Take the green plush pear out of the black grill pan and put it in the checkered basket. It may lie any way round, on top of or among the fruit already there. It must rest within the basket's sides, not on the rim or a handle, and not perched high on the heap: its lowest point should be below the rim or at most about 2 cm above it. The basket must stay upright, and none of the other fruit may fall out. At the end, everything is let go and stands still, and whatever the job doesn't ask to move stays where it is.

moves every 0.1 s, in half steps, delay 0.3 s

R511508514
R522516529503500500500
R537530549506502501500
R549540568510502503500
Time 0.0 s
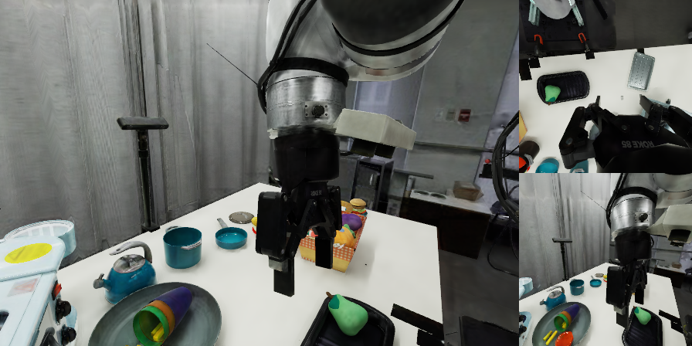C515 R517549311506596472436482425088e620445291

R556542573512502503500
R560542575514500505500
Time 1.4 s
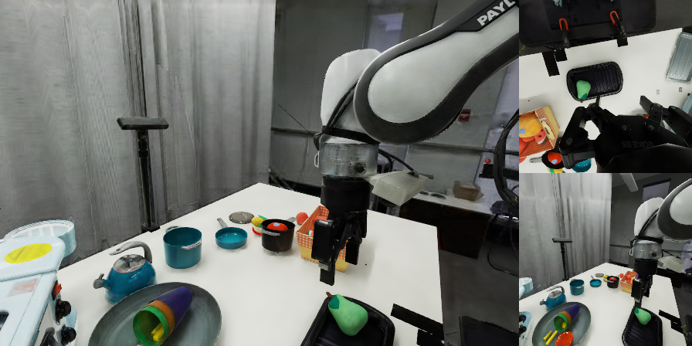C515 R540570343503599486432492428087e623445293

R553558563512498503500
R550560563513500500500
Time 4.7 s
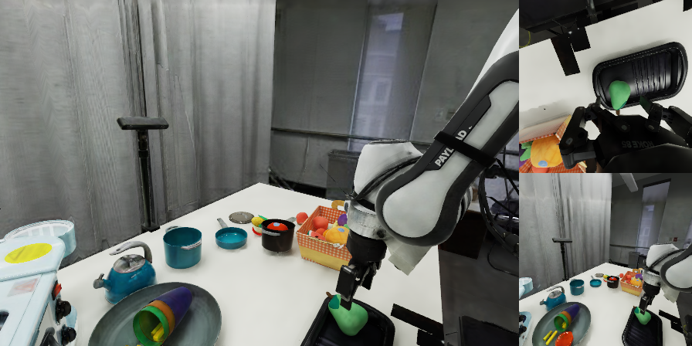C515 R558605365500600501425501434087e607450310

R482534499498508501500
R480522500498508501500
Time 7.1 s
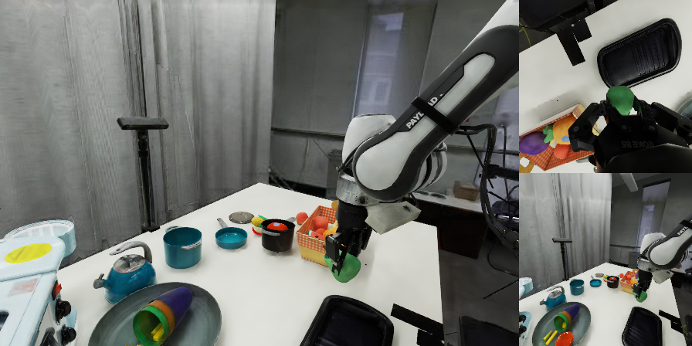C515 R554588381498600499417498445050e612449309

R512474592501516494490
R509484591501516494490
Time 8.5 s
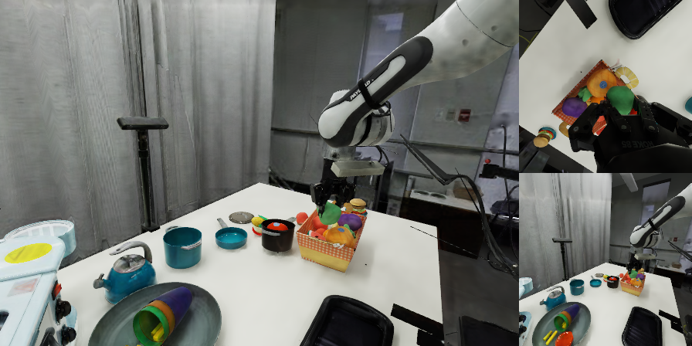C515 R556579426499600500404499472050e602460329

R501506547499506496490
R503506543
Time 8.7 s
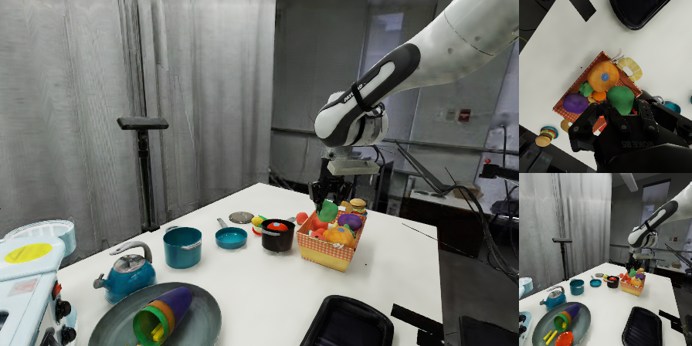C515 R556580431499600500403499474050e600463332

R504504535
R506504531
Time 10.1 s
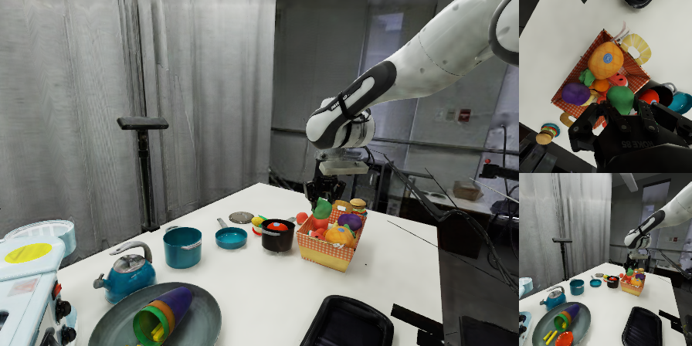C515 R555583441500600500403500477050e597470339

hold
hold
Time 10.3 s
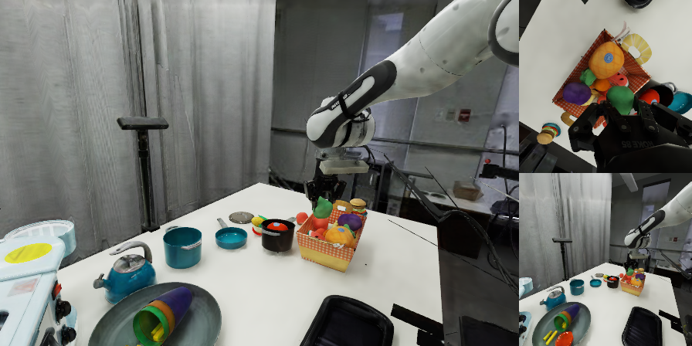C515 R556583442500600500403500478050e597470339

hold
hold
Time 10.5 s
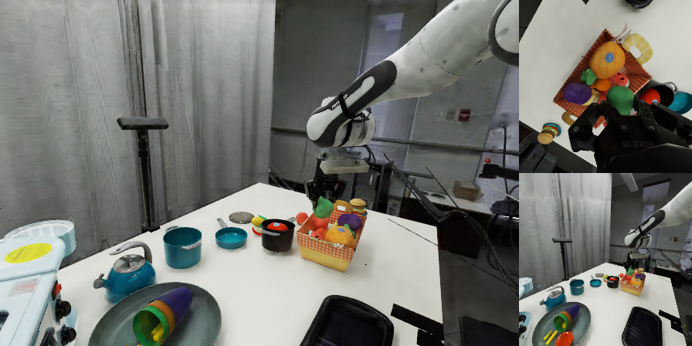C515 R556583442500600500403500477049e597470339

hold
hold
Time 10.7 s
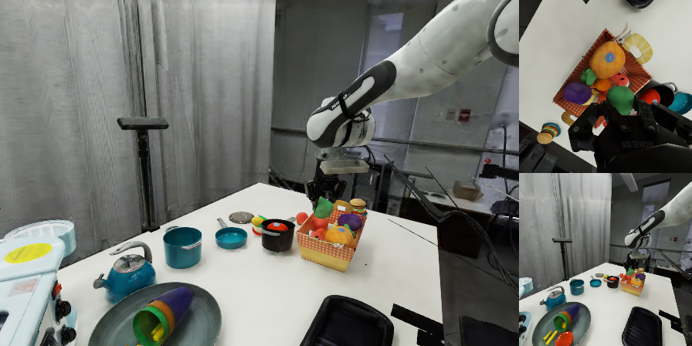C515 R556583442500600500403500477049e597470339

R499512498
R499524498
R500542500
R498556501
R498560504
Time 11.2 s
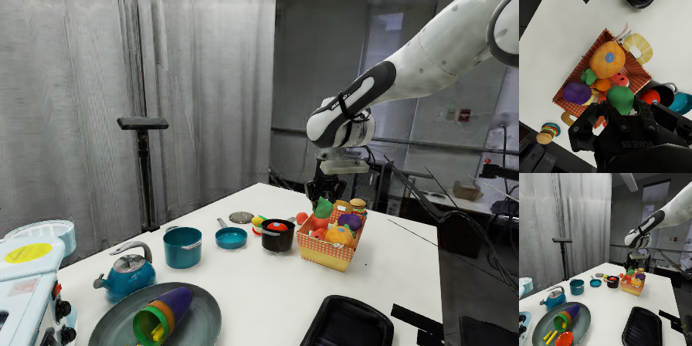C515 R556584441501600499403500477049e596470340

R496558508
R494550509505502504490
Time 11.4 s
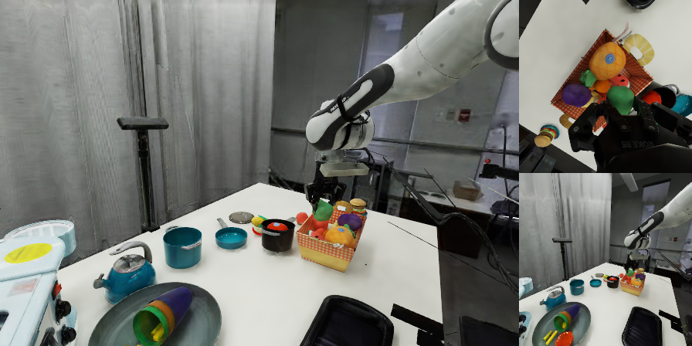C515 R556587441501600498403501477049e596471340

R494540509505502504490
R494526509505500504490
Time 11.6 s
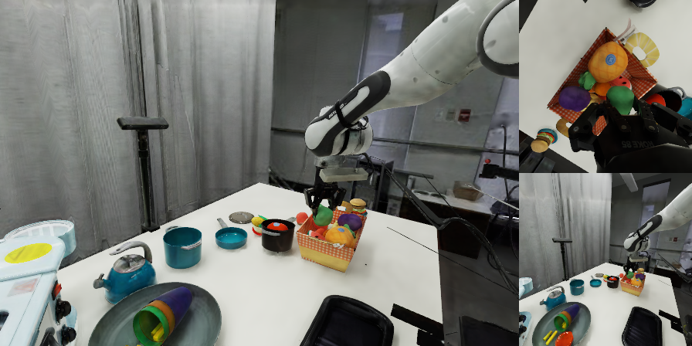C515 R556592441502600497403501477049e595474342

R494516509505500504490
R494508509505500504490
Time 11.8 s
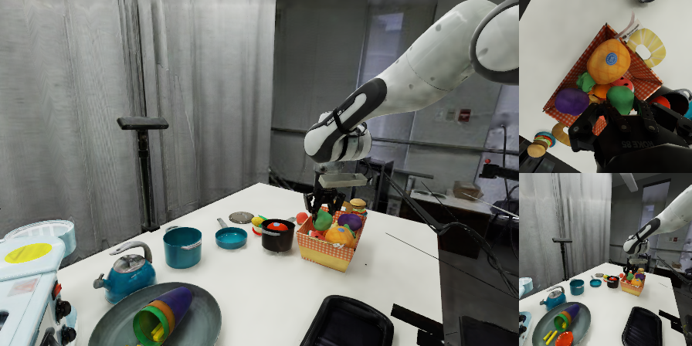C515 R556595441501600497403501477049e594475343

R493504510505500504490
R493502510505500504490
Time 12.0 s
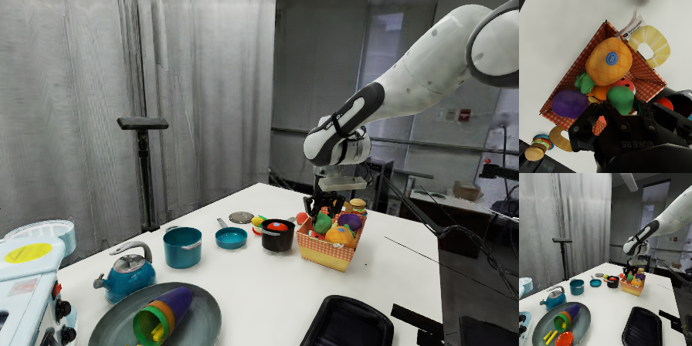C515 R556596440502600497403501477049e594475343

R494502509505500504490
R495502506505500504526
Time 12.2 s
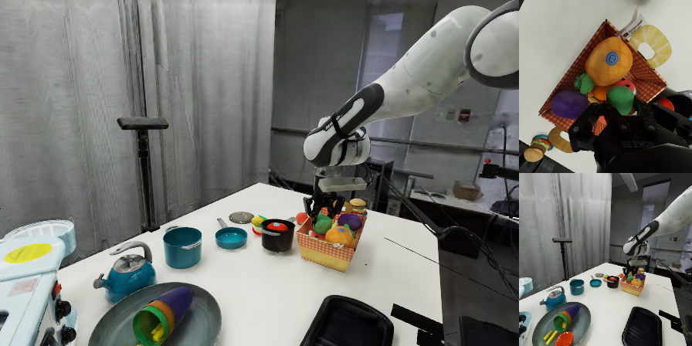C515 R556596440502600497403501477049e594475343

R497502502504500502526
R499502498501500502526
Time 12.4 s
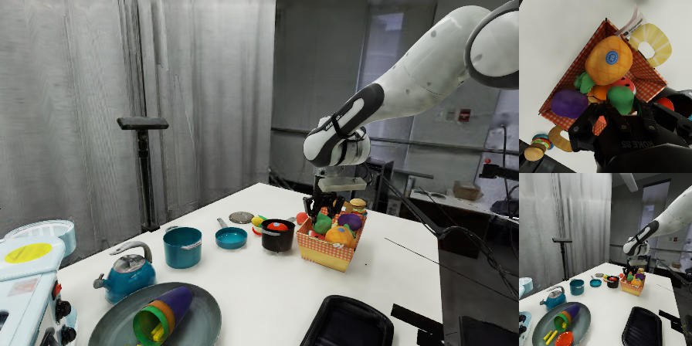C515 R556596441501600498403501477049e594475343

R502502496500500500519
R504486495500500500510
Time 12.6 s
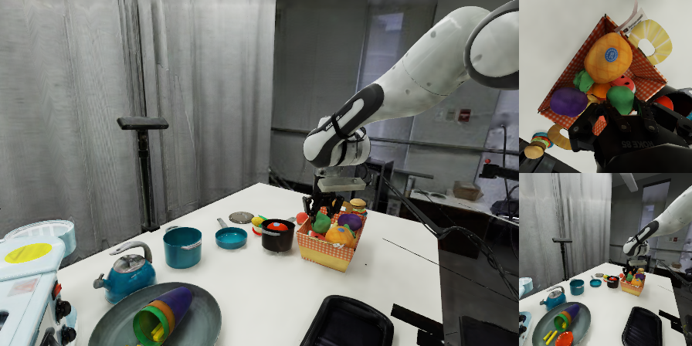C515 R555596442500600500403500477056e594476343

R504470495
R504442495
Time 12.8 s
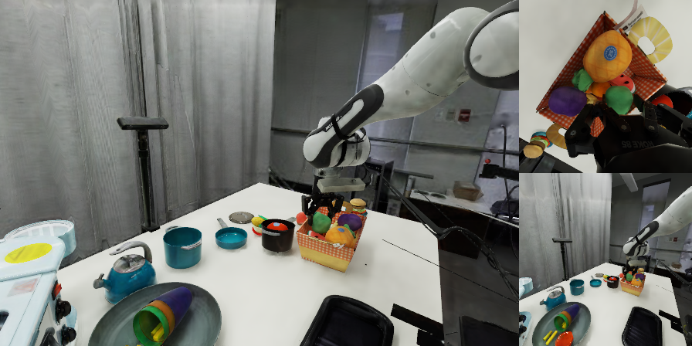C515 R555597442500600500403500477074e594476343

R502414493
R506386491
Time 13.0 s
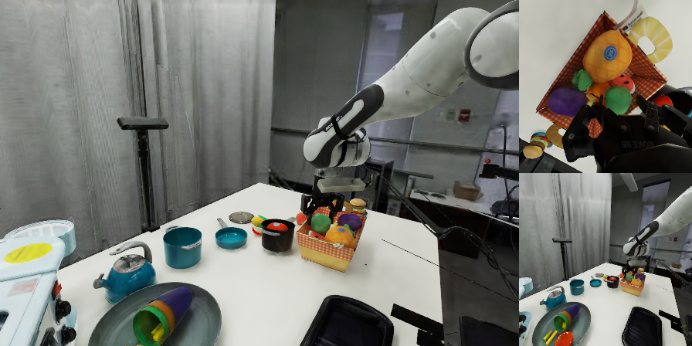C515 R555597442500600500403500477075e594475343

R509370486
R514376485496500495512
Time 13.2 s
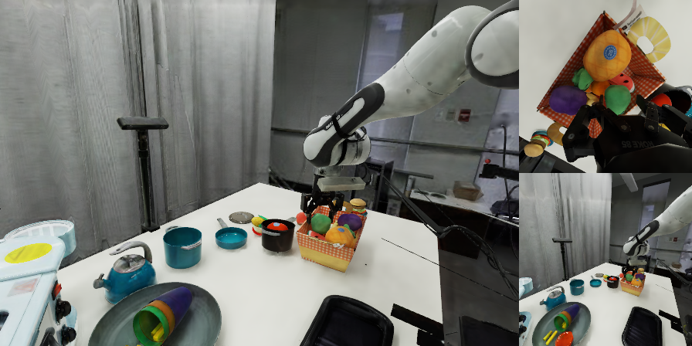C515 R554593443499600501403499477075e595474342

R516388485495500494512
R518420484496500491510
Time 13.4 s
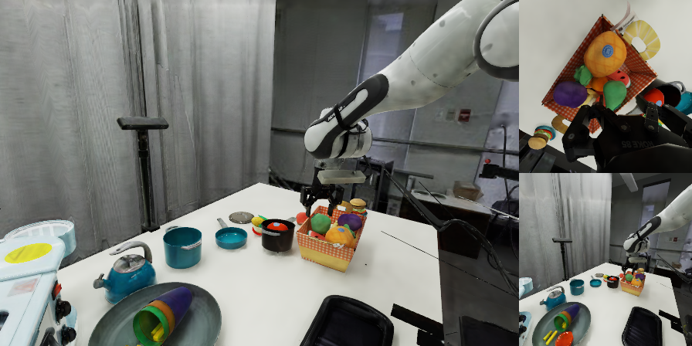C515 R553586444497600502403498477075e596471341

R519444486496500491500
R519468486496500491500
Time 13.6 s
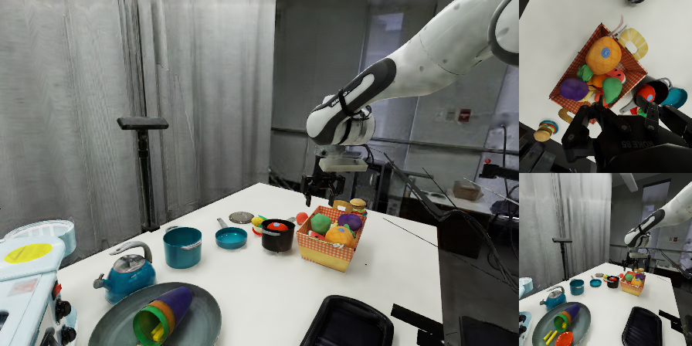C515 R553577444496600502403496477087e598469338

R519480488496502491500
R519486488497502490500
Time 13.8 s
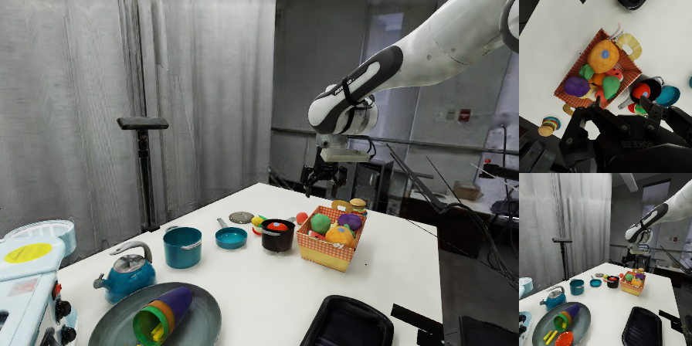C515 R553573443496600501403496477087e599467337

R519486488497502490500
R517486490497502490500
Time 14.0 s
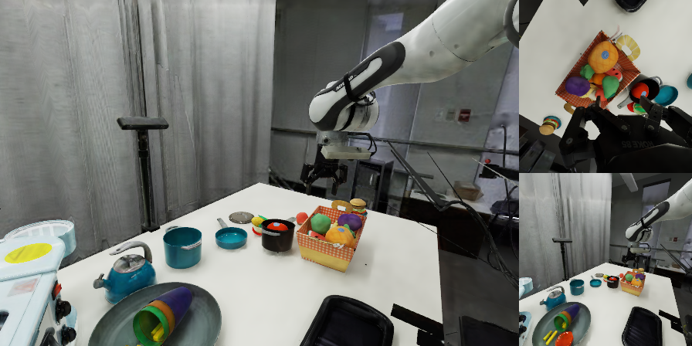C515 R553572443496600501403496477087e599467337

R517486490497502490500
R514484492497502492500
R508486494
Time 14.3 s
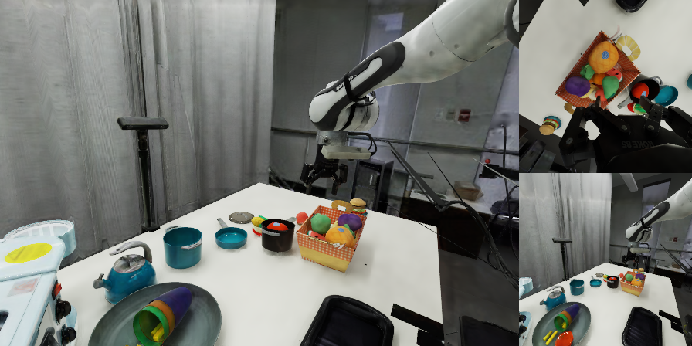C515 R554572443496600501403497476087e599467337

R502490496
R500496497
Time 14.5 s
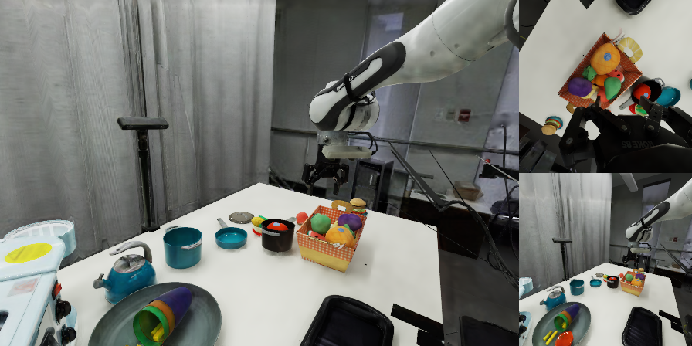C515 R555572442499600500403499477087e599466336

hold
hold
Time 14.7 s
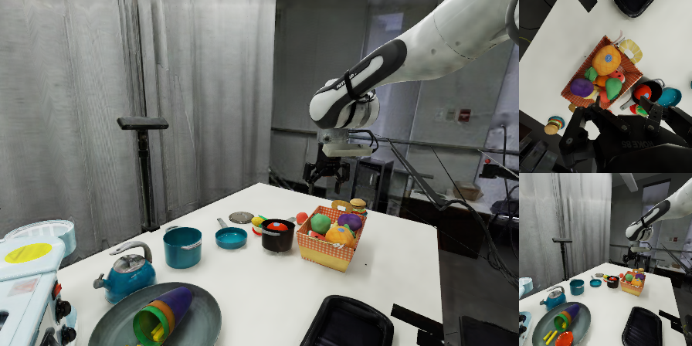C515 R556570442500600500403500477087e599466336

R501504502
R501504502
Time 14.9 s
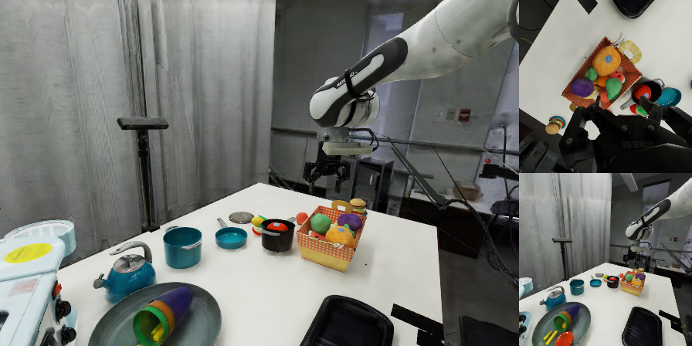C515 R555570442500600500403500477087e599466336

R501504502
R500504500
R498504501
R498504501
R498504501
R500504500
R498504501
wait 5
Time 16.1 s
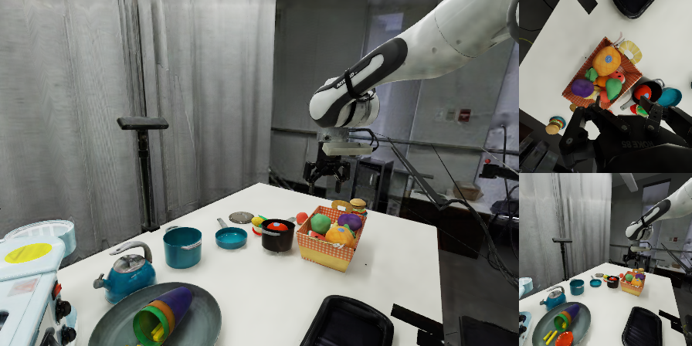C515 R556570442500600499403500477087e599466336

hold
hold
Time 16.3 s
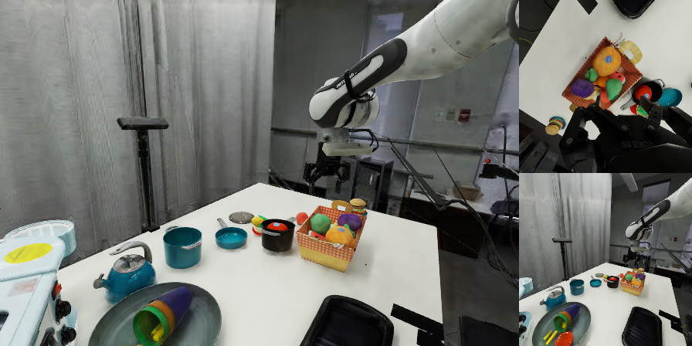C515 R556570441500600499403500477087e599466336

hold
hold
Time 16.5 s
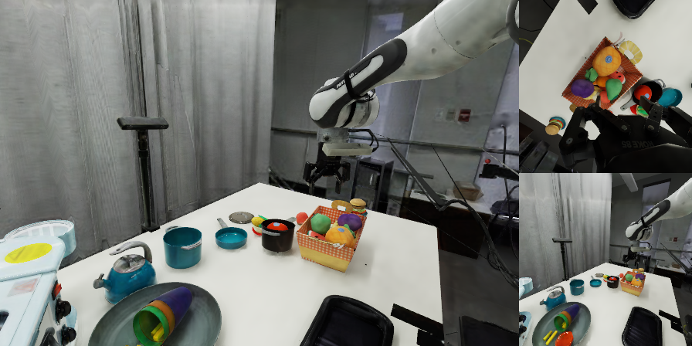C515 R556570441500600499403500477087e599466336

done
